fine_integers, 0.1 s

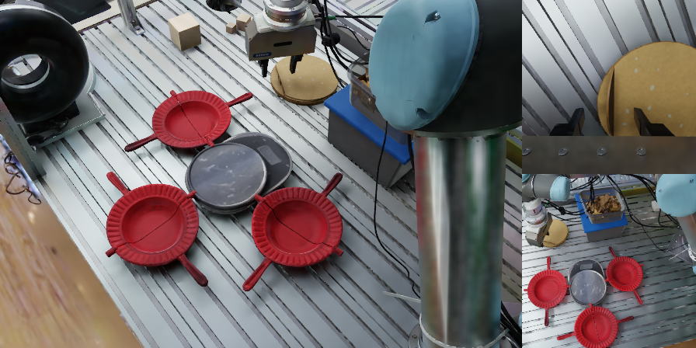R 708 -155 44, 0 0 -100, -49 -87 0, 56. Camera 141 399 729, 44 -39 -81, -65 -76 2
70817,-15456,4362,-30407,7881,-44,5607

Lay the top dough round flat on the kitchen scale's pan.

70831,-15461,4061,-30407,7880,-37,5610
